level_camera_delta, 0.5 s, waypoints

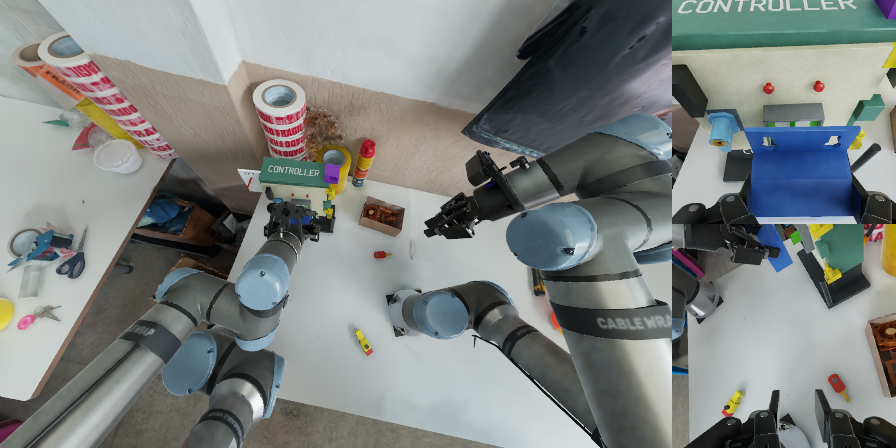R 263 435 177, -54 84 -11, 41 37 84, 33. L -71 560 233, 6 75 66, 100 -1 -9, 72. Camera 762, 7 92 38, 100 -7 0

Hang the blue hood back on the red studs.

R500500500500500500501 L498499505500499500460
